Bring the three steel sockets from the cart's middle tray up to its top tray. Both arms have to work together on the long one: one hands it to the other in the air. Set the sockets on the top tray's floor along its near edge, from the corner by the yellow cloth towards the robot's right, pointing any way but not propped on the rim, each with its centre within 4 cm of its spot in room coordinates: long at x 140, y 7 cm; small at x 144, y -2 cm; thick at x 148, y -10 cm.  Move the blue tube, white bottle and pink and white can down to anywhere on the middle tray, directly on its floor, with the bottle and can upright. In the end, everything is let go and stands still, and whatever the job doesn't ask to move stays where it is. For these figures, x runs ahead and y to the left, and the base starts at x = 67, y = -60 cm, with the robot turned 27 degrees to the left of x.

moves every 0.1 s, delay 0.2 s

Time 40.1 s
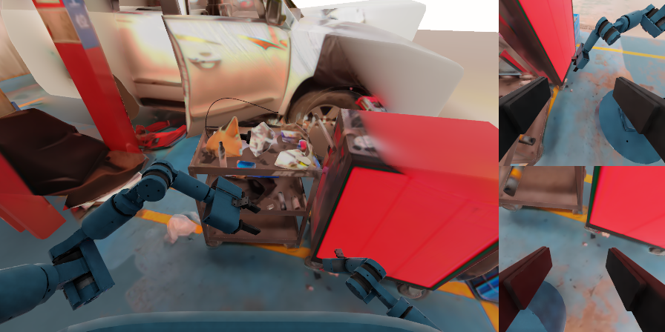C539 R592719351498588547600500504058e623654246 L509630340579561497497500400069e395623309 E500539

B516510500
B516511500
B516511500
B516511500
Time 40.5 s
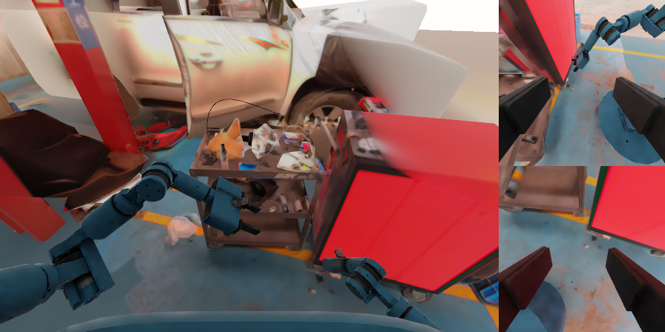C540 R590720352498588547600500505058e621654248 L507630341579561498497500400069e393623309 E500539

B516511500
B516511500
B515511500
B515511500
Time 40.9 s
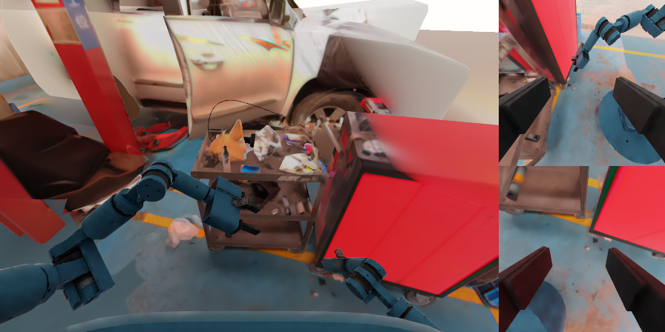C540 R591719350498588547600500504058e621653245 L508630339579561497496500400069e393622309 E500539

B515511500
B516510500
B516510500
B516510500
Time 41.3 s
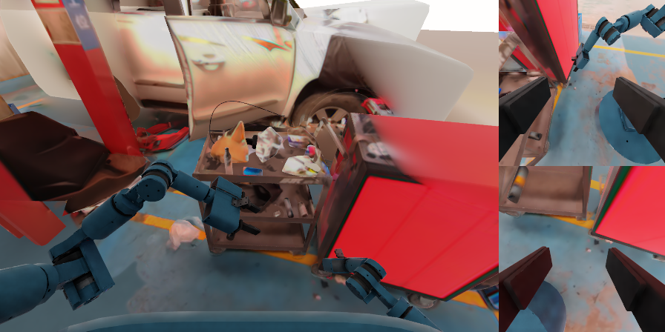C540 R590720353498588547600500503058e621655248 L508631343579561497496500400069e393624313 E500539

B516511500
B516511500
B516511500
B516511500
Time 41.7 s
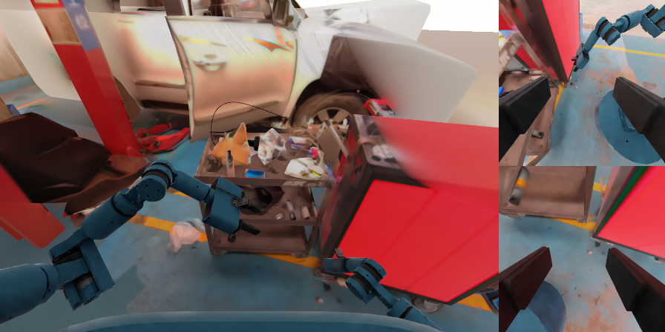C541 R592720351498588547600500504058e623655246 L509631340579561497497500400069e394624309 E500539

B516511500
B516511499
B516511500
B516511500
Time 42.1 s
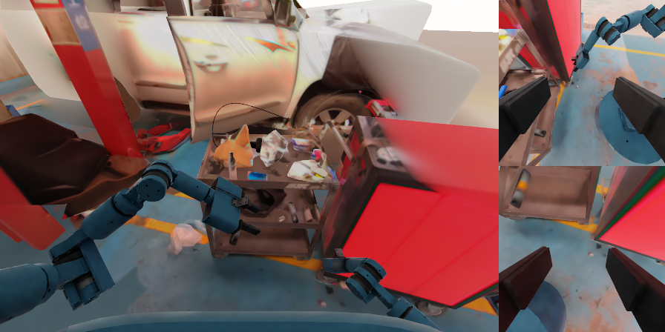C539 R590718354498588547600500503058e620653249 L507629344579561497496500400069e392622314 E500539

B516510500
B516510500
B516510500
B515511500
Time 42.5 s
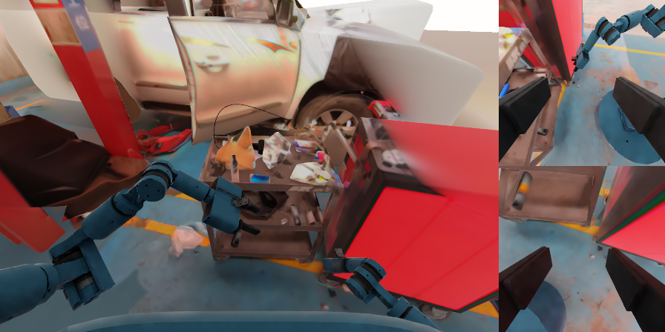C539 R586722355498588547600500504058e616656250 L503633344579561497496500400069e388626314 E500539

B515511500
B515511500
B516511500
B516511500
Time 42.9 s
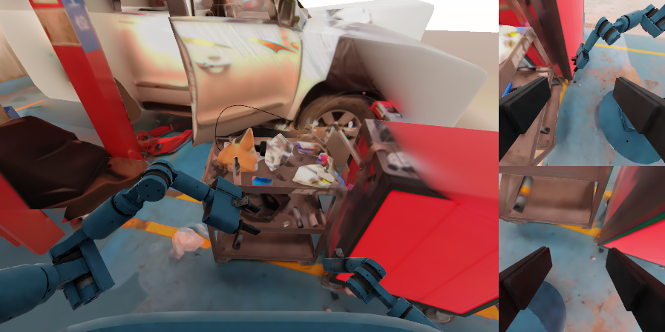C540 R585722349498588547600500503058e615656244 L502633339579561497496500400069e387626309 E500539

B516511500
B516511500
B516510500
B516510500
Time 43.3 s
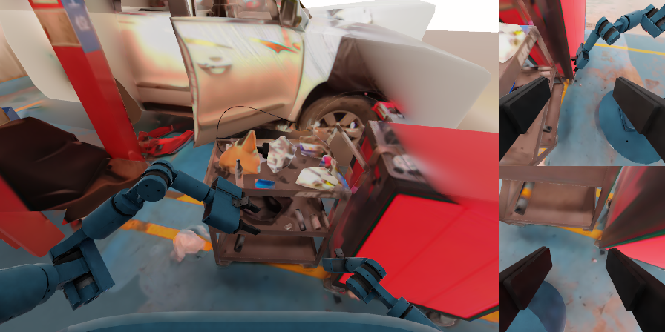C539 R592715356498588547600500504058e623650251 L509626345579561497497500400069e395619314 E500539

B516510500
B516511500
B516511500
B516511500
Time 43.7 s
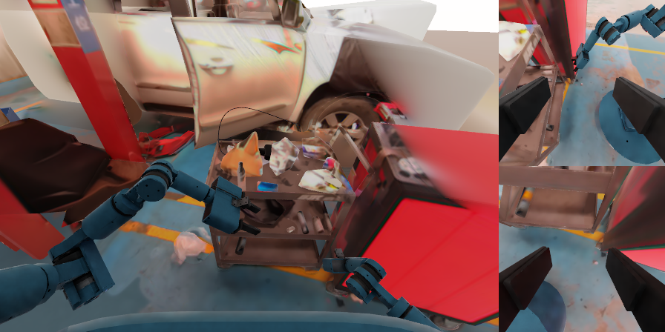C539 R591718354498588547600500504058e622653249 L509629343579561497497500400069e394622312 E500539

B516511500
B516511500
B516511500
B516511500
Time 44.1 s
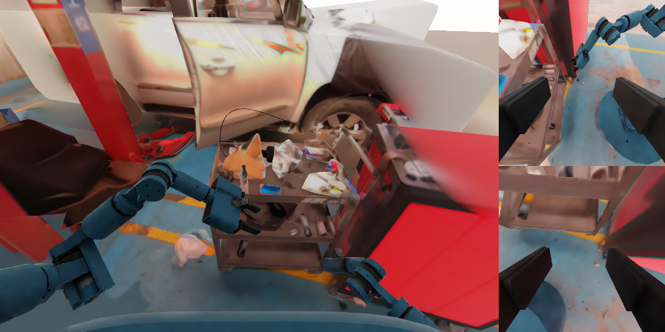C539 R589718352498588547600500503058e619652247 L507629342579561497496500400069e392622312 E500539

B516511500
B515510500
B515510500
B515510500
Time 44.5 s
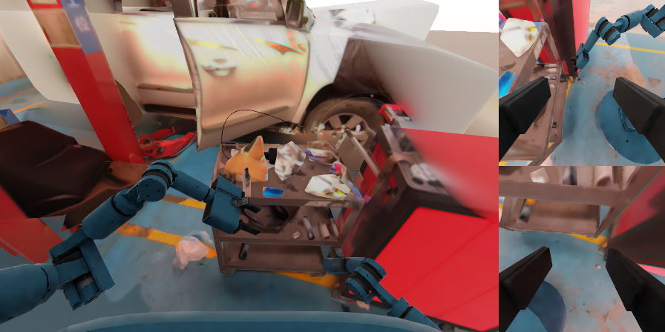C540 R588720353498588547600500504058e619654248 L506631342579561497496500400069e391624311 E500539

B516511500
B516511500
B516511500
B516511500
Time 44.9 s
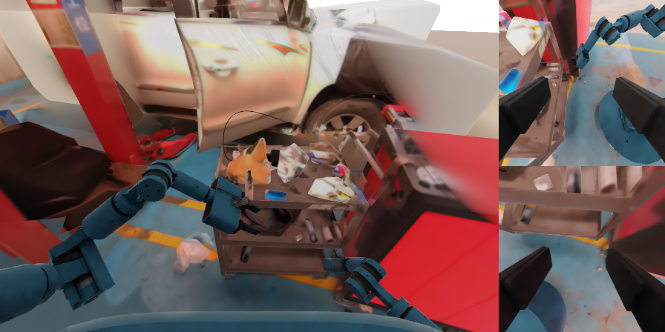C538 R592721354498588547600500504058e623656249 L509632342579561498497500400069e394625311 E500539

B516511500
B516511500
B516511500
B516511500
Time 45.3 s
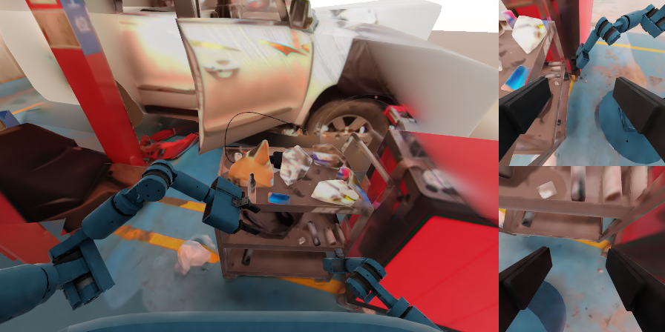C539 R591719353498588547600500504058e621653247 L508630342579561497496500400069e393623311 E500539

B516510500
B516510500
B516510500
B516511500
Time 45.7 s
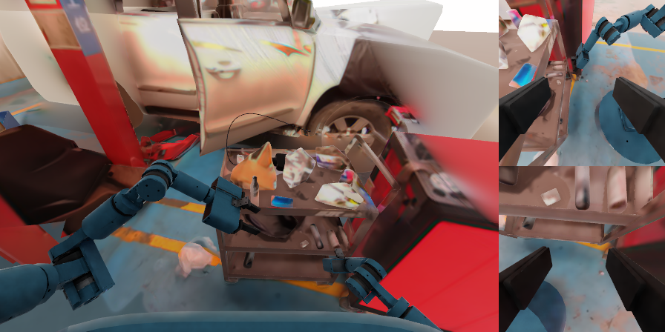C539 R587722356498588547600500504058e617657251 L504633346579561497496500400069e389626315 E500539

B516511500
B516511500
B516511500
B515511500
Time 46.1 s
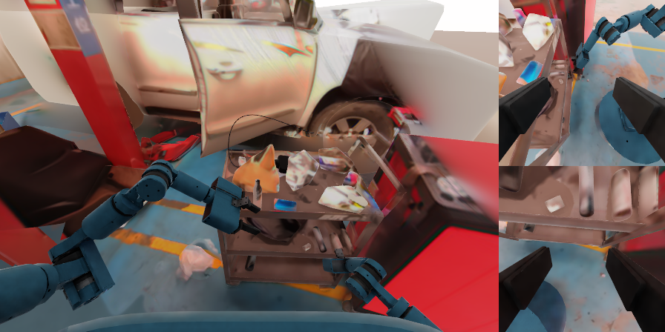C540 R592717355498588547600500504058e623652250 L509628344579561497496500400069e395621313 E500539

B515511500
B515511500
B516510500
B516510500
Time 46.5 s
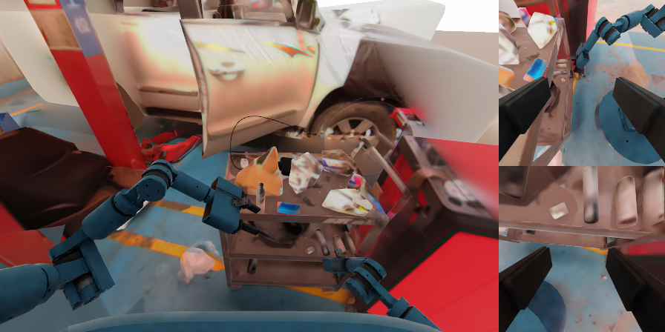C539 R588722354498588547600500504058e619656249 L505633343579561497496500400069e390626312 E500539

B516510500
B516511500
B516511500
B516511500
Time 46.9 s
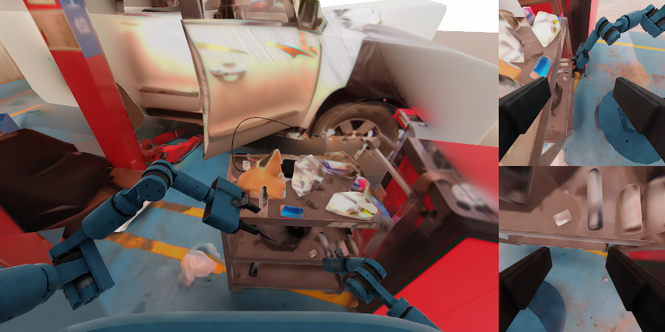C539 R589715355498588547600500505058e620650250 L506626344579561498497500400069e392619312 E500539

B516511500
B516511500
B516511500
B516511500
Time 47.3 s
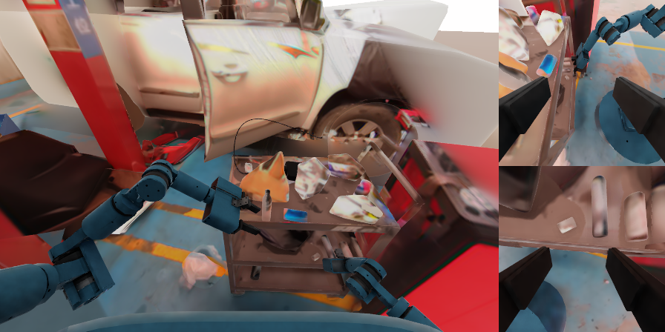C539 R592720353498588547600500503058e622655248 L509631343579561497496500400069e395624313 E500539

B516511500
B516510500
B516510500
B516510500
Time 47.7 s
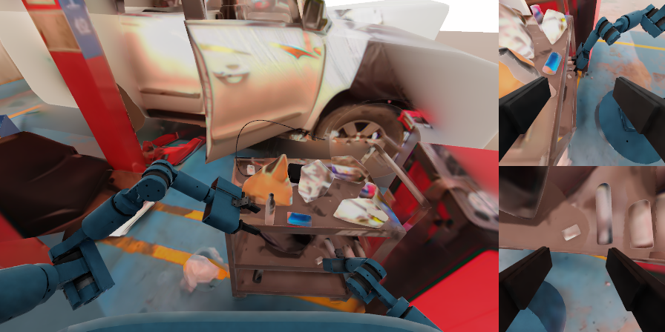C540 R591719351498588547600500503058e621654246 L508630341579561497496500400069e393623311 E500539

B515511500
B515511500
B515511500
B512508500
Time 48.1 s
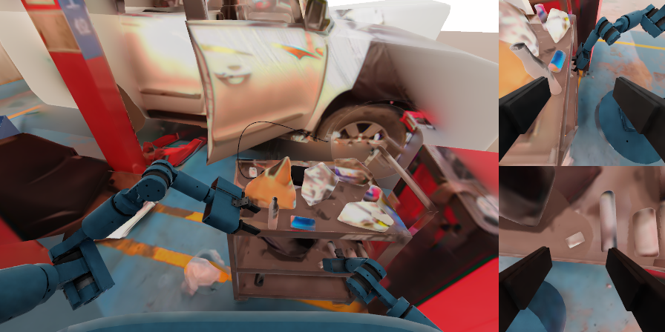C539 R592718348499588547600500502058e620652242 L509628338579561496494500400069e393621310 E500539

B508505500
hold
hold
hold
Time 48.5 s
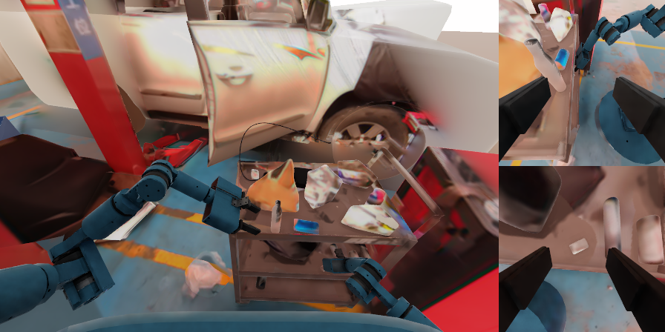C540 R590719349498588547600500504058e621653244 L507629339579561497496500400069e392622308 E500539

hold
R510501504503500499500
R521502507505500499500
R528507509505501499500 L501506511
R532510513505501499500 L501512522
R528517515 L505515528500498500500
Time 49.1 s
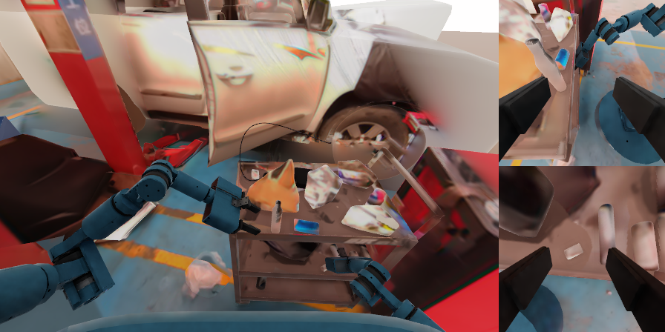C540 R595719352498586551600500504058e623653243 L507630340579562497496500400069e393622309 E500539

R523523517501500499500 L510518530
R514524514499499499500 L519517524
R507526509497499499500e504495521 L528515519
R503524506496499500500e504495520 L532511510500502500500
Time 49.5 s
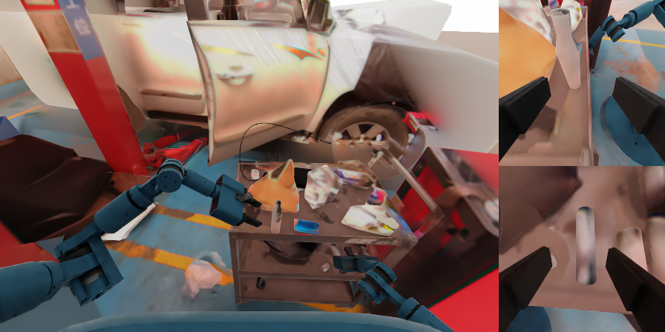C540 R606727359500584554600498503058e627651245 L510638352579562498498500400069e397621310 E500539

R503522502495499500500 L533508503
R502516501497499501500 L525504501500501499500
R501512500498499501500 L517502499
R501507500498500500460 L508501499500501500460
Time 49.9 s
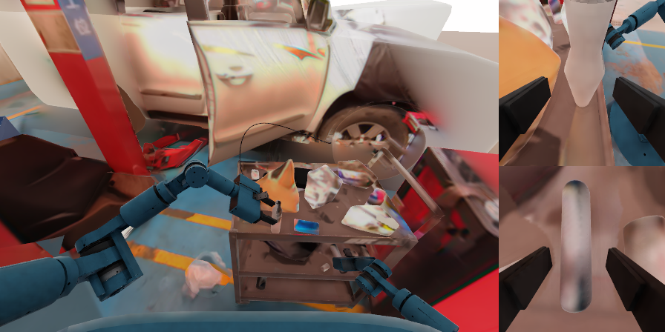C540 R608737361499587549600499504058e627650253 L523642356579561497496500400069e408619312 E500539

R500502501499500500460e508495506 L502500499500501500460
R499500501500499500460e508496504 L500500500500500500460
R502500500500499499466 L500500500500500500461
R500500499500500500466 L500500500501500500467
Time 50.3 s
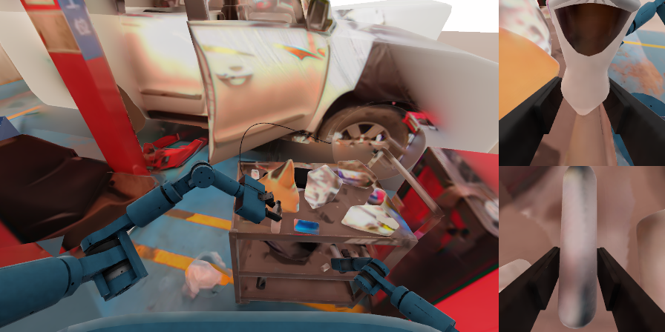C540 R607740361497588547600500505035e628649255 L526643356579561497495500400037e411618312 E500539

R500500500500500500466 L500500500500500500467
L500500500500500500467
hold
hold
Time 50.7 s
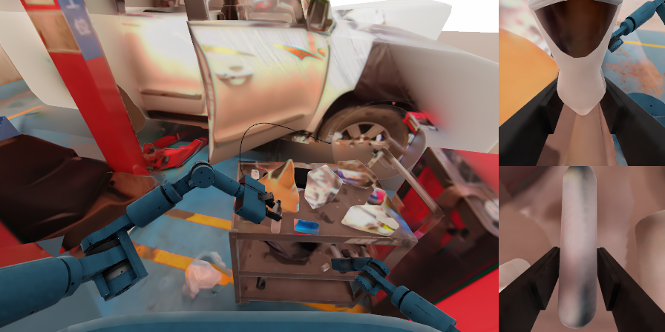C540 R607740361497588547600500506035e629649255 L526642356579561496495501400034e411618312 E500539

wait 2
R499491500501500500490 L500487500
R499482501503500500490 L500474501
R496475505507499500490 L502457501
R492471508510498500490 L503444500501498500490
R483469502510496500490 L508446485501497500490
R476467496510494500490 L512454469500497500490
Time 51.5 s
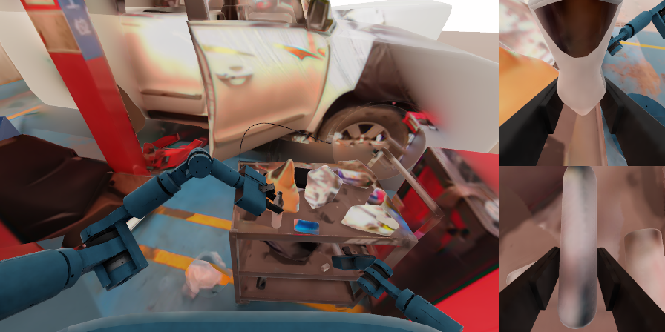C540 R606731362497584554600499507035e631649251 L527629355579562497496500400034e412613315 E500539

R469469485506493500490 L513481456501497499490
R465473475503493499490 L513505448501497499490e505525485
R462477472501492498490 L506531456500496500490e503539474
R459482469498491498490 L500547467500495500490
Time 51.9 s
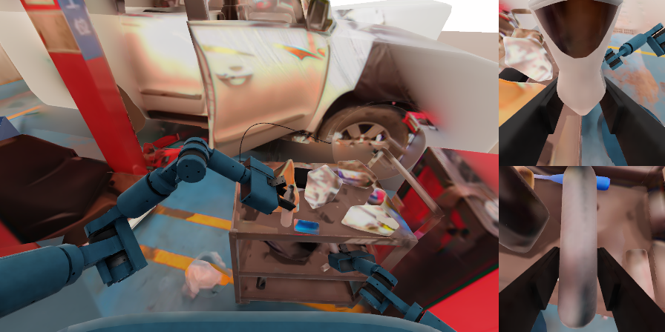C540 R596719360493578563599498514035e631650243 L531614344580561502501501400034e414610317 E500539

R462484473497491498490 L494556478499492500490
R467486477496492498490 L489558488499489500490e497554446
R476490485497495499490 L484559493499486500490e500555435
R483492491499496499490 L482558494499484500490
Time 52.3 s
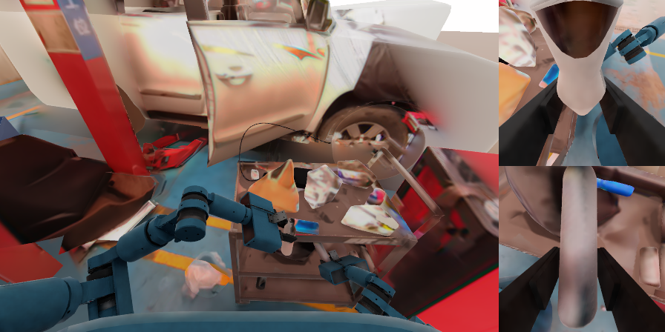C540 R580710347488579560596495527035e630651238 L531631330579561510511502401034e413629303 E500539

R492496495e507497507 L479558493498482500490
R498499499e509496507 L477557493499481500490e504537415
L479558495499479500490e514530409
L483559496498477500490
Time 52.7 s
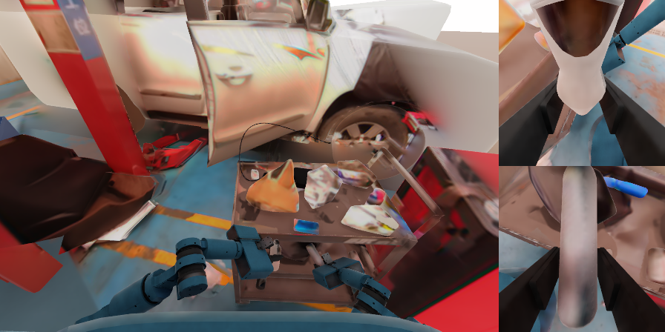C540 R572707342485581556594494533035e630650240 L522659329573561532539502408034e412650271 E500539

L495559503498478500490
L506558510498479500490
L522546519499479500490
L535536525500479500490
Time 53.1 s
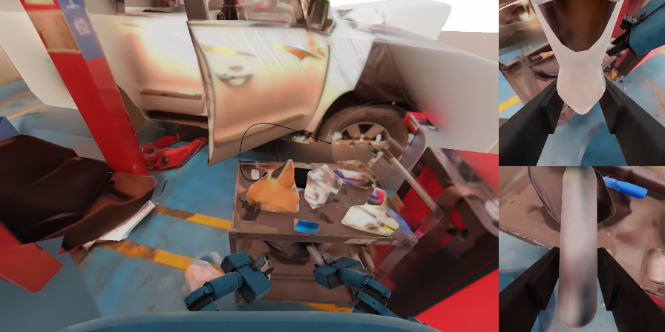C540 R572707342485581557594494534035e631650240 L517684331558561554568501426034e421657241 E500539

Re504498504 L534523537502484498490e524489547
Re505498504 L528513549505489498490e506488576
L513515547504494499490
L502520540502498500490
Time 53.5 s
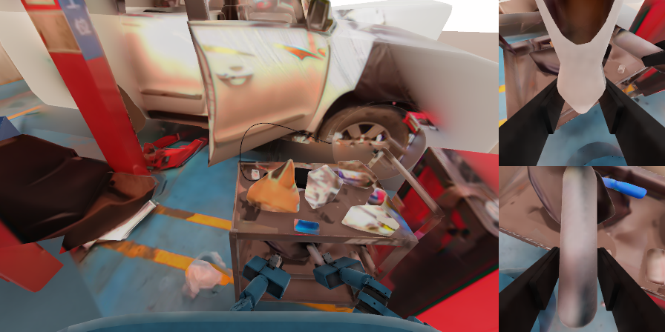C540 R573707342486581557594494533035e632650241 L530699344542559569586498450034e438652244 E500539

L492524523499498501490
L486523510497500503490
L488524502497500502490
L491523500499500502490
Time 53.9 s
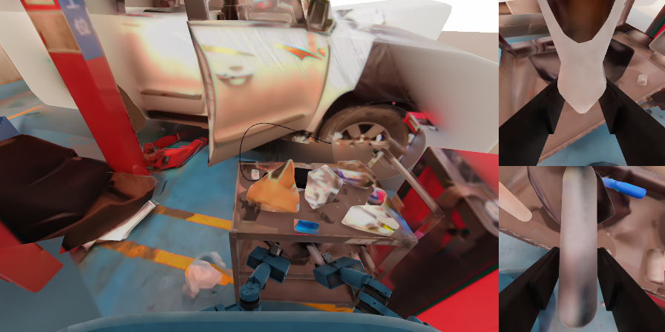C540 R573707342486581557594494533035e632650241 L530708357539559571588499453034e439647263 E500539

L495518499
L498511500
L499505501500500501526
L500500501500500500526
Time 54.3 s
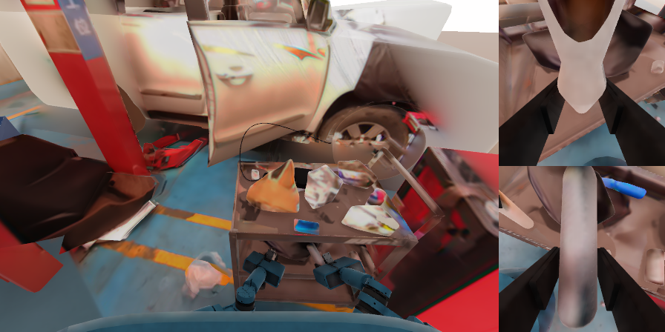C540 R573707342486581557594493533035e632649241 L527717357537562570588500453034e438647265 E500539

L501499500500500500520
L500500500500500500505
hold
hold
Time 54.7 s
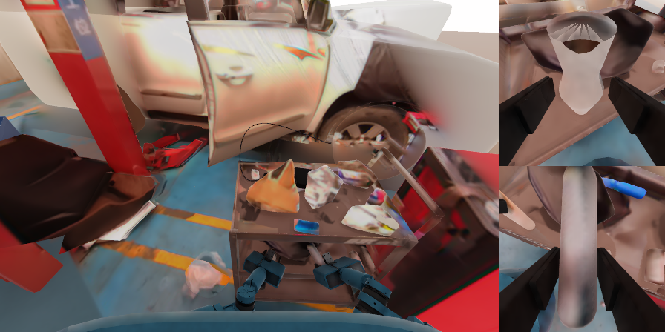C540 R573707342486581557594494533035e632649241 L527718357537561570588500453059e438647265 E500539

hold
L496493494
L493486487
L488487473499502501500
L483487463498503502500
R490495493499498499490 L477486456495507504500
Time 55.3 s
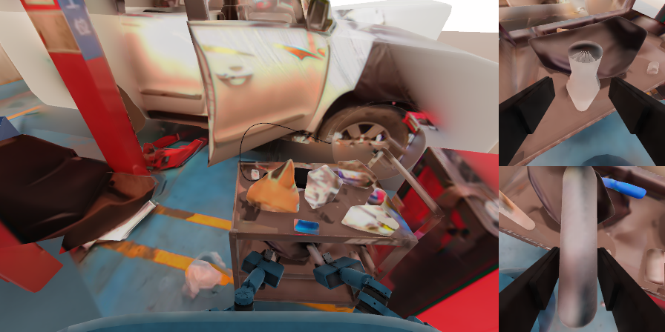C540 R573707342486581557594494533035e632650241 L525713354537561570588501453059e434650260 E500539

R479490486497495498490 L474483452493512506500
R465482479495491497490 L470476458491516508500e465509487
R455476474495489496490 L467469465489520510500e471504501
R451472476495488495490 L468461473488523510500
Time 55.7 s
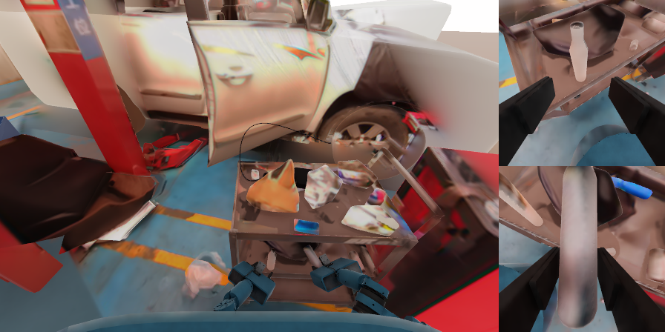C540 R567704338485584553592492538035e630650244 L514706335540570558580504440059e419656252 E500539

R451470478494487495490e474498541 L469456479488526511500
R450466483495486496490e471494549 L469452486490527510506e494486545
R453463487496486495490 L470451489492528509506e504484541
R454460488496486495490 L471450494492526506500
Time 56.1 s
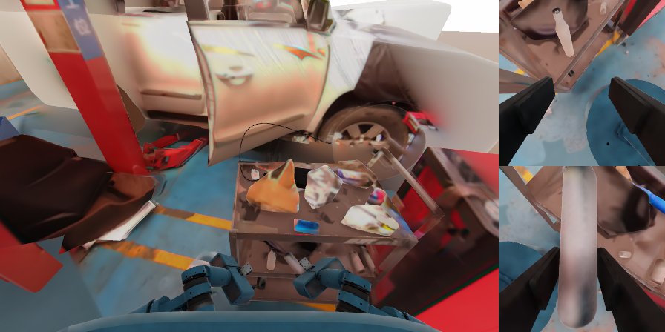C540 R546692327483589542582490556035e618650257 L499690322542587527551502414061e408654265 E500539

R454458489497486496490 L468450502494526504500
R457454493499487497490e459478548 L469451512497525500500
R460451496501487497490e462471551 L471451521499523497500e485469543
R466448505503489498490 L476452529501520494500e485469538
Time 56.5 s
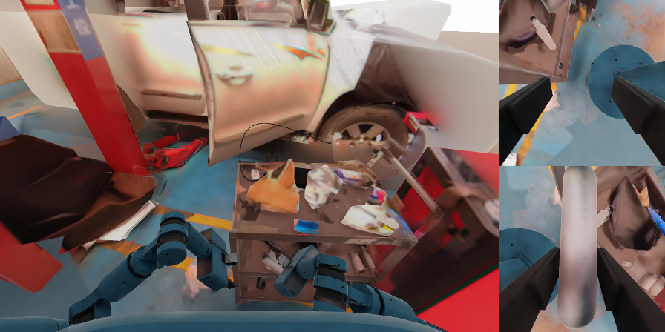C540 R527675321482593532568488573035e599646275 L485669319540592498510494401065e405644285 E500539

R468446511504490499490 L483452533503517491500
R474451517505492500490e477461542 L492451534506517488500
R479456521506494500490e488458542 L502450533509518485500
R489468520505496499490 L516458522509517485500
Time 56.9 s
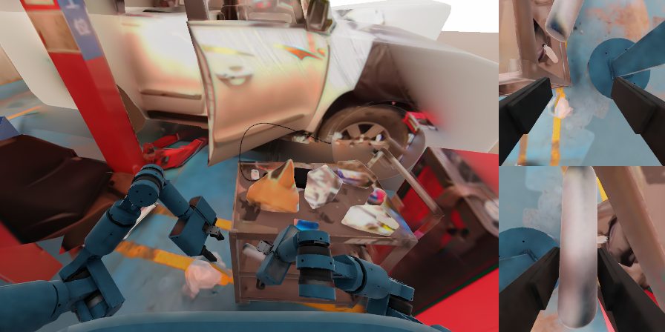C540 R513654322480593532554483582035e584633293 L476648330547587487476498403065e399631301 E500539

R492479515503498500490 L528465512508516485500
R496490507e503483515 L526477505506513489500
R499497501e507487512 L520487502504508493500
R502499502 L511494500502504496500
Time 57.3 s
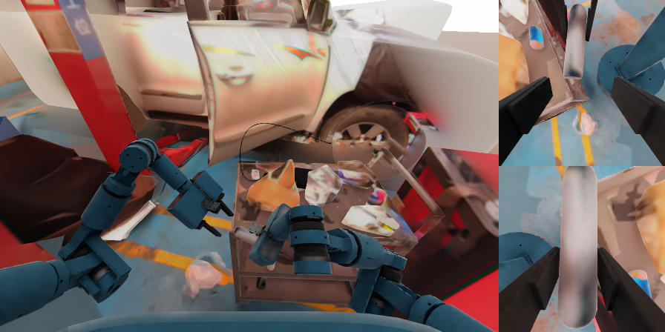C540 R508642329479591536550479584035e581621304 L484632338561577483454518413065e399622309 E500539

L502499500
hold
hold
L505506499
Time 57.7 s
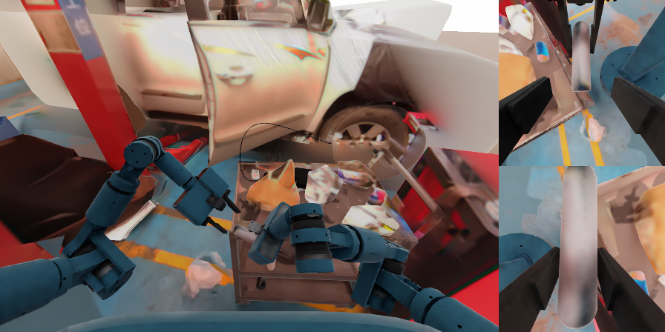C540 R508641329479591536550479584035e582618307 L488630338564574481450522416065e401621309 E500539

L510512497
L514517496
L516519496499500500500
L514518495
L513516495e500505496
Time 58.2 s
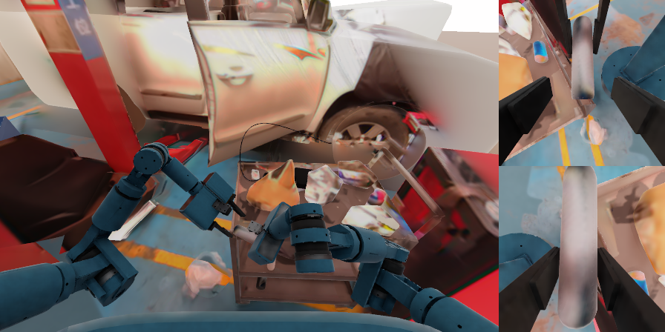C540 R508641329479591536550479584035e582618307 L492635337565574481450523416065e403624308 E500539

L511513496e497503498
L507510497
L504505499500500500460
L501502500500500500460
